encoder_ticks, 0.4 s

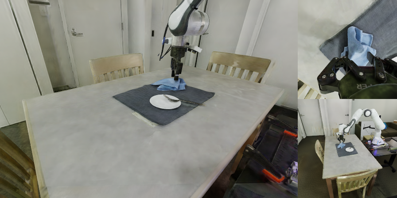R joints -9 37 0 -103 2 141 -66, 647 -101 61, 0 0 -100, -81 58 1, 60. Camera 160 525 314, 66 -59 -45, -65 -76 3
1948,2473,2046,880,2071,3650,1295,60

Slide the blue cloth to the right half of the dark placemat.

1948,2471,2046,882,2071,3646,1295,63
